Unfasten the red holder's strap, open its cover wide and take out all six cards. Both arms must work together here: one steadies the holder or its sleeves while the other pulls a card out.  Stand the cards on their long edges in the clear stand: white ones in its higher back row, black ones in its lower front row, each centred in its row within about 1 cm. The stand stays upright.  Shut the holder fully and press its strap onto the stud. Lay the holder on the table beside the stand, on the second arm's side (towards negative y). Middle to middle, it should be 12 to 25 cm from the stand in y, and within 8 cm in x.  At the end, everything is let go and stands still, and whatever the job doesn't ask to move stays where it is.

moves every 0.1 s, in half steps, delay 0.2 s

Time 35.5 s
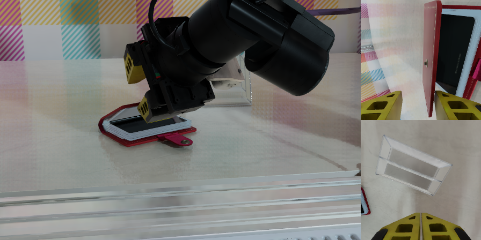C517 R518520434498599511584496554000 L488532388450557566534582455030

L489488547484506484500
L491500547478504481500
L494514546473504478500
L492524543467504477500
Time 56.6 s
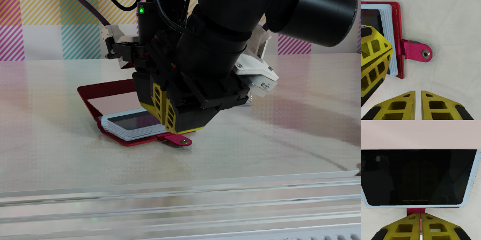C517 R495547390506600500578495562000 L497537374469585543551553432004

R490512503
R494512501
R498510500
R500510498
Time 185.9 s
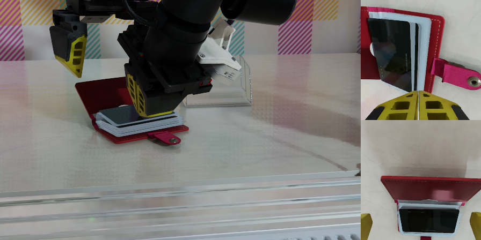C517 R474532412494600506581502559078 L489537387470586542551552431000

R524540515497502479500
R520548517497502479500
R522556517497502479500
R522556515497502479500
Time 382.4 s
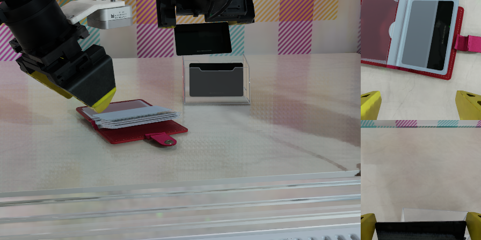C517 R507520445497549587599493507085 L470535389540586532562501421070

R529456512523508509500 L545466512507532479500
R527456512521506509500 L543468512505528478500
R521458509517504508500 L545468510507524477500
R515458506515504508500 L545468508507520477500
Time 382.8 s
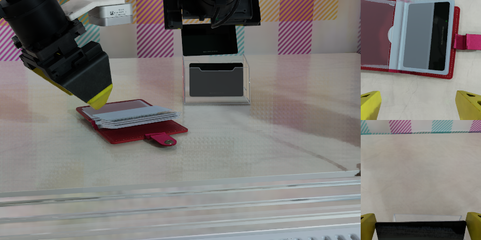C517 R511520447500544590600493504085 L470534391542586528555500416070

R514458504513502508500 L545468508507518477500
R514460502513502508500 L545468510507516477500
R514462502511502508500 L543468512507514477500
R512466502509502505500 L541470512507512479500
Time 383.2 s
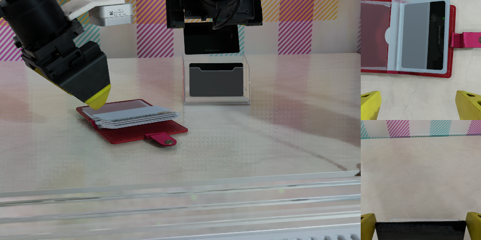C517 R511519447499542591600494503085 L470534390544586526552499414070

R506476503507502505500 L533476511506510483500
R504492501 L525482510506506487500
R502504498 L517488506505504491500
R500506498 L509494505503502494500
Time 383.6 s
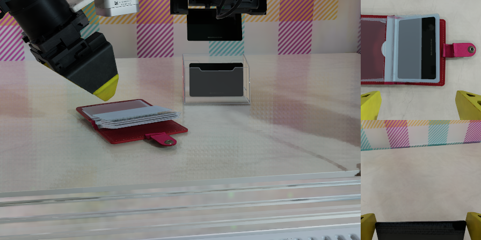C517 R512514448499537593600497502085 L474532391550583525548498412070

L504496503
hold
hold
hold
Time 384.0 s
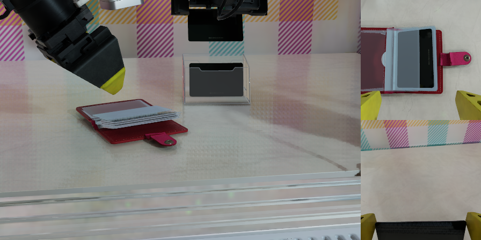C517 R513514448499537593600497502085 L475530392554580525546497411070

hold
R500512500504500499500
R500522500510500499500
R498532500514500500500
R494538501514500498500
R492540499510498499500
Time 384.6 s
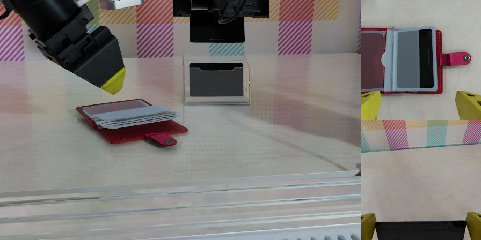C517 R514515448500534594600498501085 L475530392554580525546497411070

R492534497506498499500
R489534492
R487540490
R488550486
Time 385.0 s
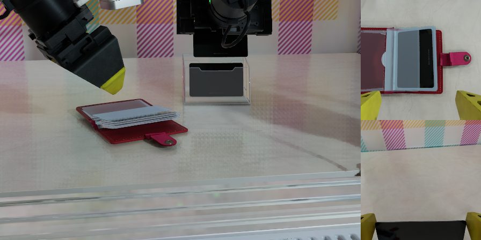C517 R515520448501530596600498500085 L475530392554580525546497411070

R490550484
R490540486
R490534486
R490532488
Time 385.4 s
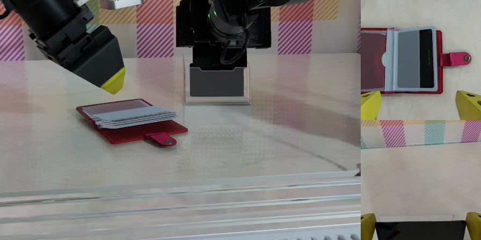C517 R515525446501529596600497500085 L475530392554580526546497411070

R490538486
R491536489
R491534489
R491534489
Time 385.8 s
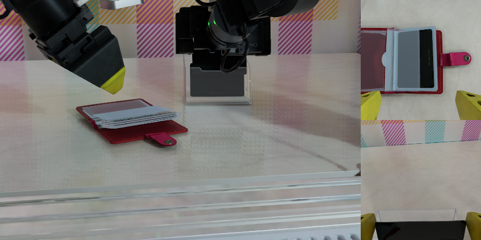C517 R515527446500529596600497500085 L475530392554580526546497411070

R492534487
R492532487
R491526491
R491522493
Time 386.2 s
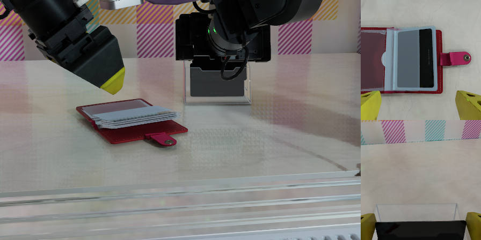C517 R515529445500529596600497501085 L475530392554581525546497411070

R493524493
R493520493
R497510495
R498502498
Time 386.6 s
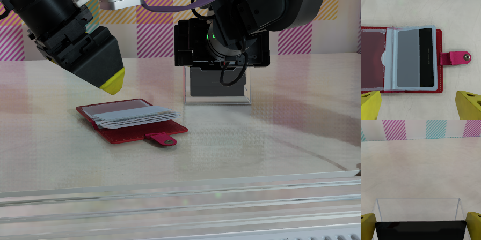C517 R514531445500529596600496501085 L475530392553581525546497411070

hold
hold
R500502500500500500514
R500502500500500500509
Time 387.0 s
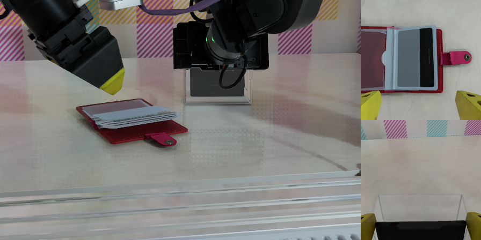C517 R514531444500530596600496501084 L475530392553581525547497412070

R500502500500500500506
hold
hold
hold
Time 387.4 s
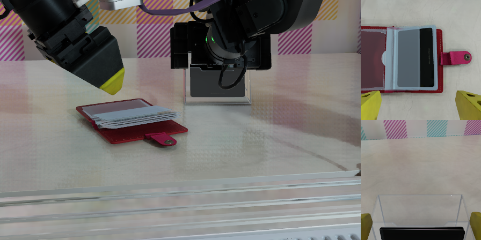C517 R514531444500529596600497501092 L475530392553581525547497412070

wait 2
R501480496
R501460492
R508434485490500499500 L509508511491500505494
R515406482482500499500 L517514523482502512494
R516406484480502501500 L519518525480502513500
R525424493472496498500 L516526516478502515500
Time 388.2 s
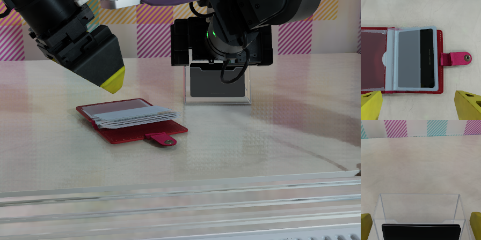C517 R515526442500532595600496501092 L477530394552582524547496412065

R539458497465490493500 L511528506475502517500
R547474498463486491500 L510530503475502517500
R542472500469486494500 L508528501478502515500
R526472500470484496500 L507528495476504515500
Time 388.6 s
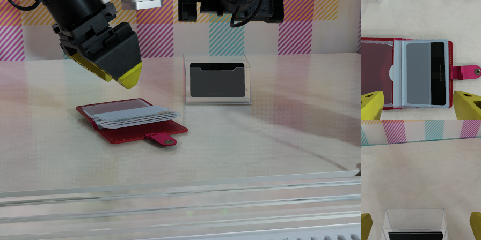C517 R519516442500542591600497502092 L480531401547587516547491412065

R518474501470484496500 L507528495476504515500
R516472504474484498500 L509528495476504515500
R514470502476484499500 L505528491478504513500
R512470500480486499500 L504528486478504513500
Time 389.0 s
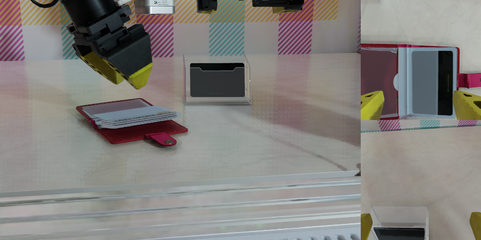C517 R524515444498553585600496505092 L482533404543590510548487413065

R504468499486486500500 L502524482482504512500
R501470496492488501500 L499528480485504508500
R499470496496490501500 L497532477489504507500
R500466498500492502500 L499534478489504507500
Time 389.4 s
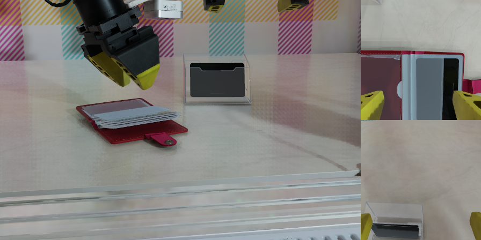C517 R525515444497560580600495508092 L483534406540591506548484414065

R500462500502494502500 L499532478491504507500
R500460502501494504500 L499530478491504505500
R498464502501494504500 L499526478491504505500
R500478502 L499526478491504505500
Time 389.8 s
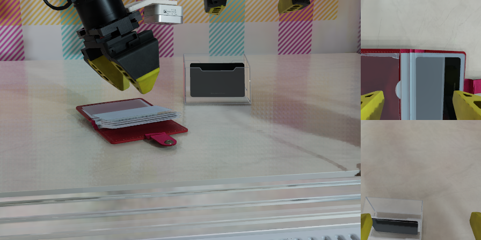C517 R525514443495561579599495510092 L483535406539592504548483414065

R500496498 L499526478491504505500
R500506498 L499526478491504505500
R500504500 L497522479491504505500
L497516481494502503500
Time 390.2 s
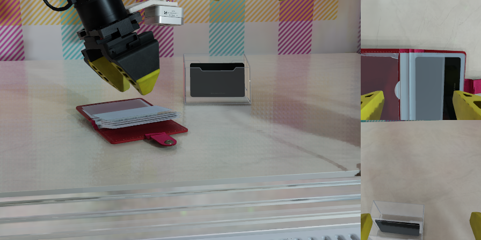C517 R525511444493561579599496512092 L483535406539592504548483414065

L496512485
L497508490
L499502496
hold
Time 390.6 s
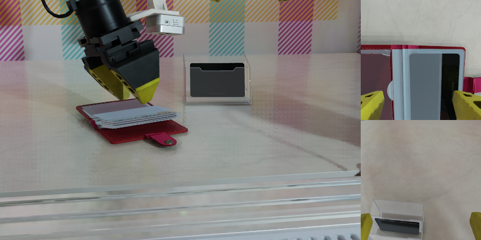C517 R525511443493561579599496512092 L483538404538593501547482414065

hold
L500506500
L500512500
L500512500
L501512504
L505512509
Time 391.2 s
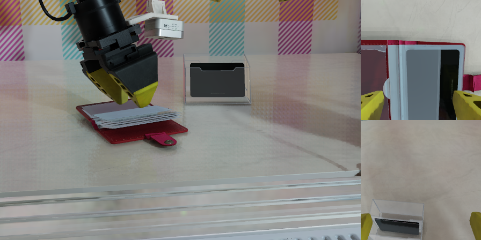C517 R525511443493561579599496512092 L482539402537593499547481414065

L507510511
L507510511
L507506511
L507504509
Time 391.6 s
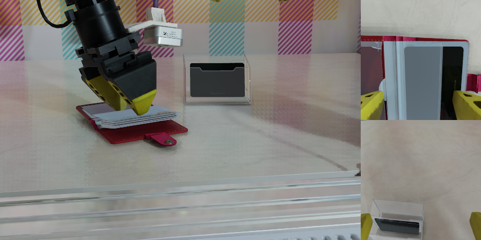C517 R525511443493561579599496512092 L482541402536593499548480414065

L505504509
L505504507
L505504507
L505504507
L503504506
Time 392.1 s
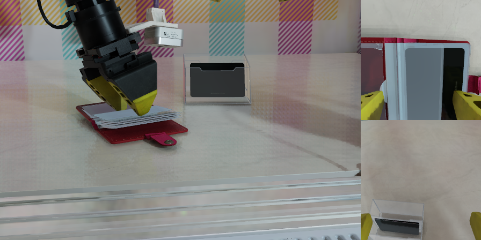C517 R525511443493561579599496512092 L483541403537593499547481414064

L503504505
L502504502
hold
hold
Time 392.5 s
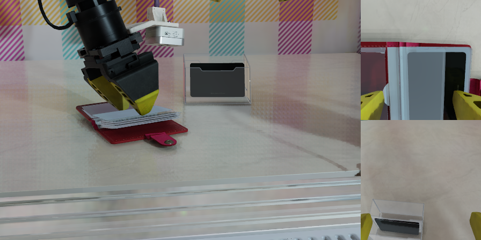C517 R525511443493561579599496512092 L483541404538593501547482414064

L498504498
L498502498
L498502498498500500483
L498502498498500500483
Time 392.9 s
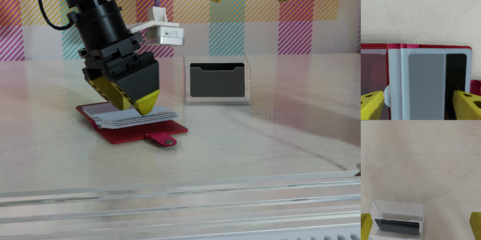C517 R525511443493561579599496512092 L483541404538593501547482414064

L497502495498500502491
L497502495
L497502495
L497502495
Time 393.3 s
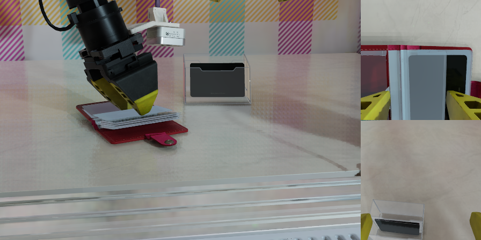C517 R525511444493561579599496512092 L484541404538592501547482414052

L497502495498500502506
L496500497
L496502497
L496502497
hold
L500496498491500495500
L503492496481500489500
L505488497472502484500
L505486495466502481500
L505484493464502481500
L505482493464502481500
L505480493465502479500
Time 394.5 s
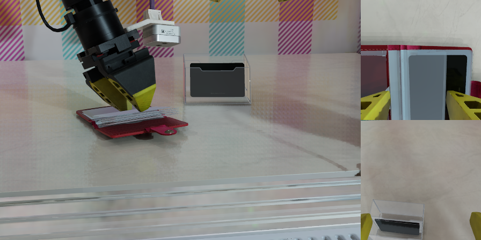C517 R525511444493561579599496512092 L483541405545589489546466418052

L505478493465502479500
L505480491474502484500
L505484491483502490500
L505486491491502493500
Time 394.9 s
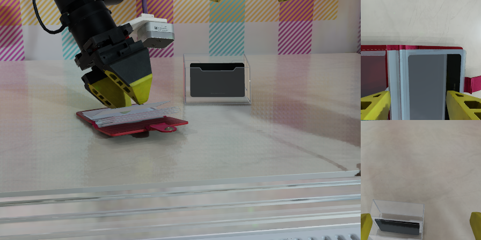C517 R525511444493561579599496512092 L483540406552582475542450424052

L505486493493500495500
L505486491493502495500
L505486491493502495500
L505486493495500495500
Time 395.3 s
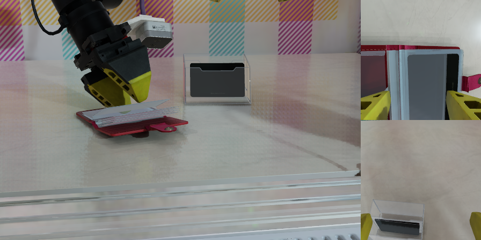C517 R525511444493561579599496512092 L483540406553581474541449425052

L503488492
L503488494
L502490498
L502492500
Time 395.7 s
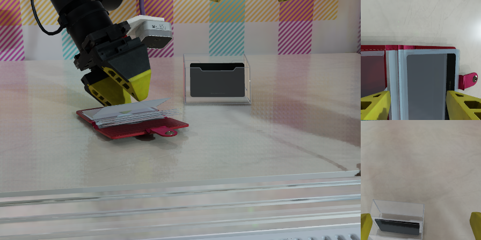C517 R525511444493561579599496512092 L483540405554579472540446426052

L502492502
L502494502
L501494504
L501494504
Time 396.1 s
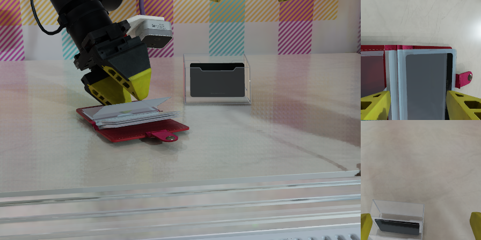C517 R525511444493561579599496512092 L483540404554579471540445426052

L502494502
L501494504
L501494504
L502494502
L501494504
L500494502
L500496502
L500496502
L500496502
L500496502
L500496502
L501498504
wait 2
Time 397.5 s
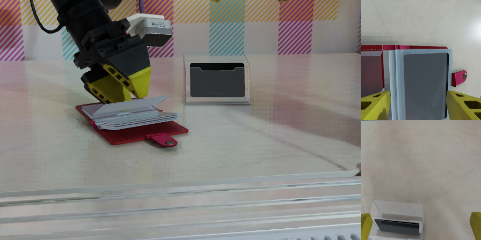C517 R525511444493561579599496512092 L483539404555579471540445426052

hold
L502504502502500500514
L502506498502500500511
L502506498502500500506
L500506500
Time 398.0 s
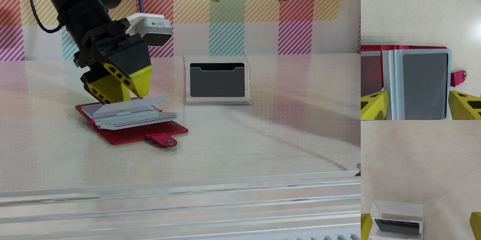C517 R525511444493561579599496512092 L483539404555579471540445426064

L497500504506500503500
L497492506507500505500
L497488506521502511500
L495486503530502518500
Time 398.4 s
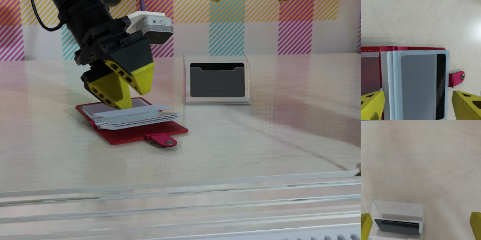C517 R525511444493561579599496512092 L483538404555579472540446426063

L496494499537500523500
L494506501541498528500
L493518505544496530492
L494524511546494531492
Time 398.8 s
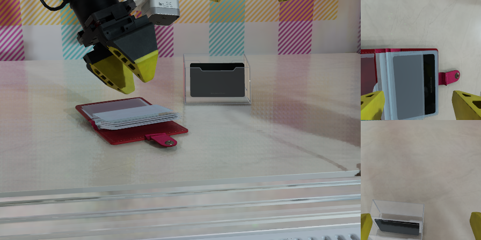C517 R525511444493561579599496512092 L485532402548586483541461418063

L496524514548494529491
L498520518551492527495
L497520522551492525491
L498518526553490526493
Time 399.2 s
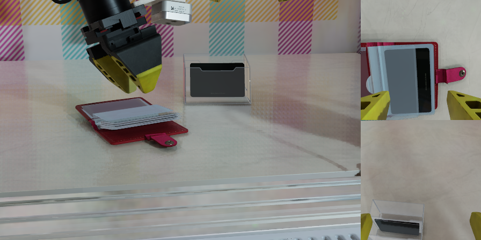C517 R525511444493561579599496512092 L486533397538593496543479412052

L498518528553490526490
L498516530555490524493
L496514532554490522493
L493510535550490519500
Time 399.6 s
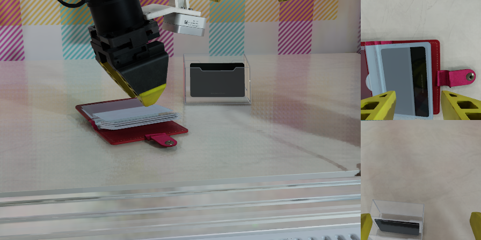C517 R525511444493561579599496512092 L487536394525595516543504410039

L494504540542488514500
L494502540537490511500
L495500538529490506500
L494502531522492505500
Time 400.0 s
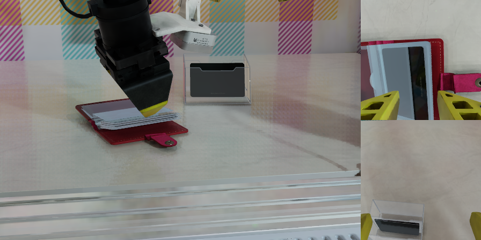C517 R525511444493561579599496512092 L488537394518594530542520411035

L494502527518492502500
L495504523516492502500
L497504522514494502500
L498504518512496502500
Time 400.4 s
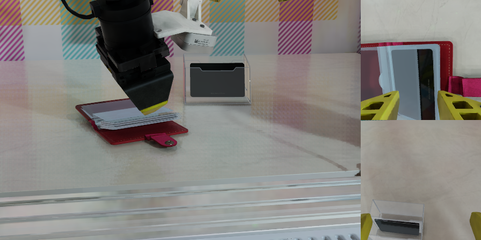C517 R525511444493561579599496512092 L487537395515592535543526413035

L500502514508496499500
L501504508
L499504504
L500504500
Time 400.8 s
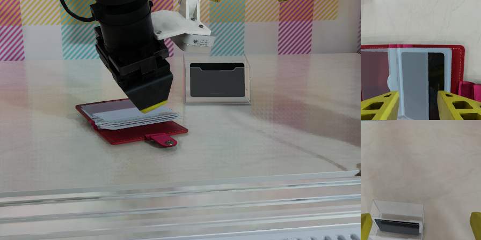C517 R525511444493561579599496512092 L487537397514590541545531416035

L498506498
L498506498
L498506498
L498506498
L498506498
L498506498
L498506498
L498506498
L498504498
hold
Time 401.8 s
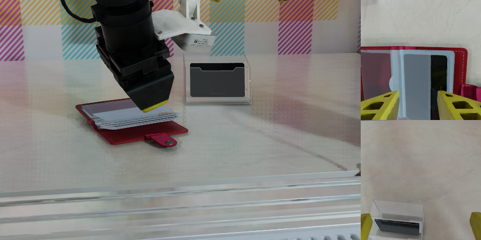C517 R525511444493561579599496512092 L487537398514590542545532417035

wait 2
L498498500489502494507
L495494503477502489507
L495494507466502483512
L499488510461504478509
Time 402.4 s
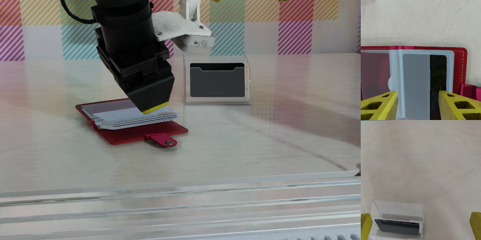C517 R525511444493561579599496512092 L486537398515591539546528416041

L507488507459508476511
L510492499457512474507
L509498493457512474507
L511498491457512474500
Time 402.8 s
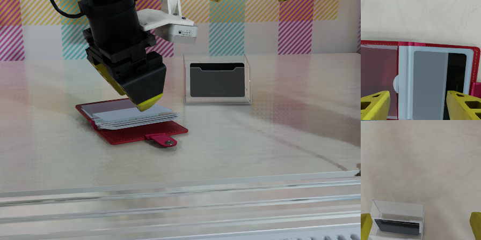C517 R525511444493561579599496512092 L484537402522594526552511415054

L514496490463512477500
L516492490471514480500
L516490488480512483500
L512492488488512488500
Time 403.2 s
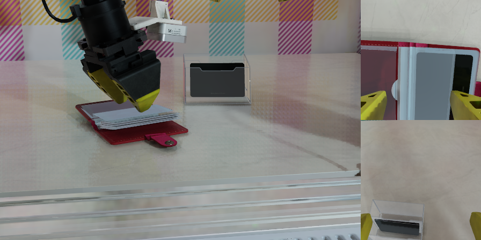C517 R525511444493561579599496512092 L483540404533594508552489415059

L511490491491510491500
L509490493495510493500
L509490495495508493500
L506488497495508495500
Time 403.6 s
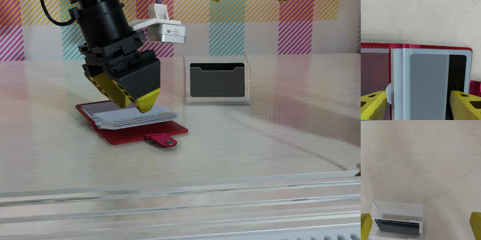C517 R525511444493561579599496512092 L483540403535593504550485415059

L506488497495506495500
L506488497497506495500
L506488499497506495500
L504490499
